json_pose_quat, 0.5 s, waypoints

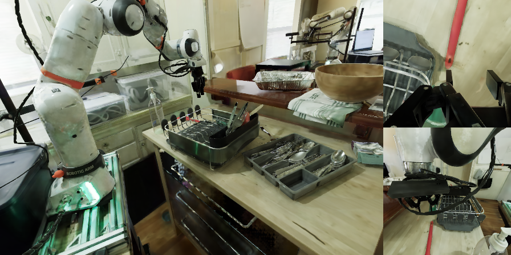R 611 361 180, 6 -3 -100, 74 67 2, 45. Camera 178 -643 496, 30 85 -43, 92 -38 -11
{"arm": {"position": [0.611, 0.361, 0.180], "rotation": [0.031, 0.405, 0.914, -0.001], "gripper": 0.045}}

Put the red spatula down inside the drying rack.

{"arm": {"position": [0.561, 0.432, 0.066], "rotation": [0.001, 0.496, 0.868, -0.001]}}
